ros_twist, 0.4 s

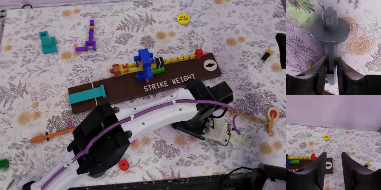R 272 -304 367, 99 16 0, 16 -99 0, 28. L 209 -111 18, 0 -8 -100, -88 48 -4, 16. Camera -47 19 813, 42 -2 -91, -7 -100 -1

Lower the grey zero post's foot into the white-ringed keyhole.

right_twist: {linear: {x: 0.000, y: 0.000, z: 0.000}, angular: {x: 0.00, y: 0.00, z: 0.00}}
right_gripper: {position: 0.028}
left_twist: {linear: {x: 0.000, y: 0.012, z: 0.082}, angular: {x: -0.02, y: 0.03, z: 0.11}}
left_gripper: {position: 0.000}
